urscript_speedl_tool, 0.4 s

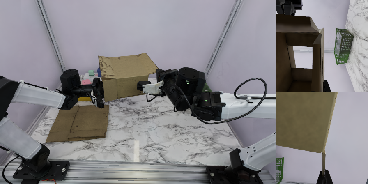R 101 278 463, -28 1 96, -16 -99 -4, 2. L -94 397 487, 99 0 14, 0 100 -1, 2. Camera 640, 3 64 77, 100 -5 0

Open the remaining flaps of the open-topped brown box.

speedl(in_tool([0.001, 0.000, -0.001, 0.00, 0.00, 0.00]), a=5) # right
rq_move(255) # right
speedl(in_tool([0.004, 0.001, 0.000, -0.01, -0.01, -0.02]), a=5) # left
rq_move(255) # left
